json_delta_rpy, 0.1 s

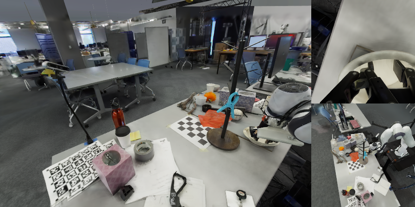R 484 -239 30, 9 -26 -96, 93 38 -2, 39. Camera 428 477 542, 71 -54 -45, -63 -77 -7

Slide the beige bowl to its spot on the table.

{"arm": {"position": {"x": -3.3, "y": 18.5, "z": 0.2}, "rotation": {"roll": 0.5, "pitch": 0.2, "yaw": -0.1}}}
